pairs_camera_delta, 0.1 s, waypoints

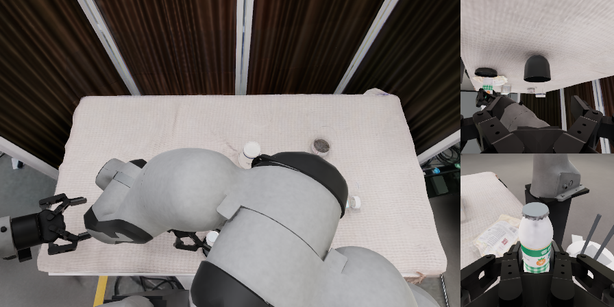R -48 231 762, 76 58 27, -49 80 -35, 35. L -372 165 738, 80 -14 58, -41 -83 37, 85. Camera 879, 1 -41 -91

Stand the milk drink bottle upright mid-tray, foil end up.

R: position x=+0 y=+8 z=+3 rotation rx=-1.4 ry=+1.5 rz=+1.3 grip=-35 | L: rotation rx=+0.2 ry=+0.0 rz=+0.4 grip=+1
